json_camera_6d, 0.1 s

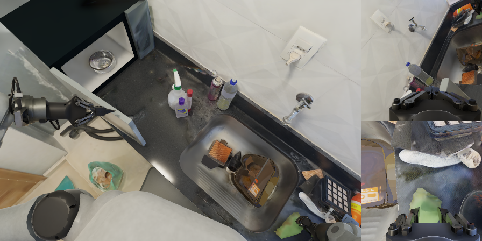R 477 412 790, 13 31 94, 71 63 -31, 36. L -214 -30 629, 87 -2 50, -15 94 30, 0. Camera 935, 0 -37 -93
{"right": {"position": [0.477, 0.412, 0.790], "rotation": [0.691, -0.709, 0.141, 0.712, 0.632, -0.306], "gripper": 0.036}, "left": {"position": [-0.214, -0.030, 0.629], "rotation": [0.477, 0.330, -0.815, -0.147, 0.944, 0.297], "gripper": 0.000}}

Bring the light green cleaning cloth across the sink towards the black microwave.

{"right": {"position": [0.476, 0.415, 0.797], "rotation": [0.689, -0.710, 0.144, 0.714, 0.631, -0.304], "gripper": 0.036}, "left": {"position": [-0.214, -0.030, 0.629], "rotation": [0.477, 0.332, -0.814, -0.148, 0.943, 0.297], "gripper": 0.000}}
